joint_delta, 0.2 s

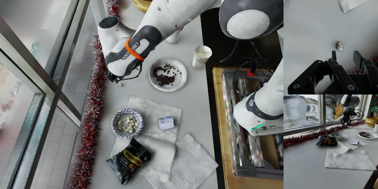R joints -9 38 -6 -108 9 146 18, 605 -150 71, -1 3 -100, 61 79 1, 40. Camera 451 331 851, 4 -46 -89, -100 -9 0

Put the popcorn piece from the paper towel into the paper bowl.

R507515492512486511499499
